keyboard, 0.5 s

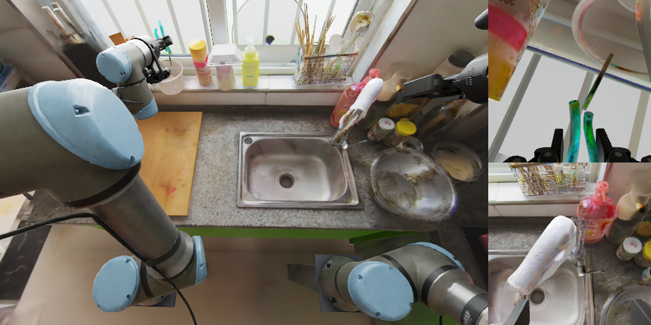R 374 332 318, 0 85 52, 100 1 -2, 88. L -300 464 721, 11 41 90, -94 34 -4, 32. Camera 941, -1 90 44, 100 2 0

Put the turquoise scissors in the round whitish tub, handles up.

L> f29 x32
